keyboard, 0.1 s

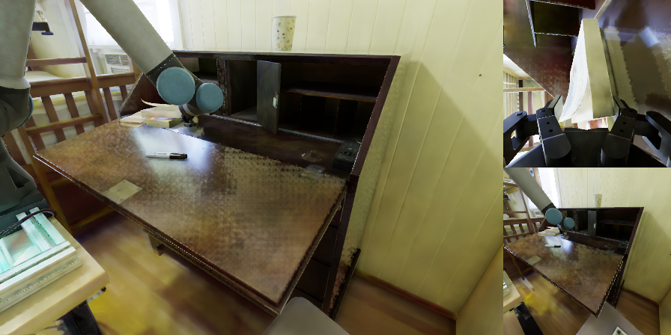R -267 232 900, -54 32 78, 22 95 -23, 58. Camera 296, 0 47 88, 100 1 0

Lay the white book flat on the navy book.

> a1 f2 w1 k2 l1 z27
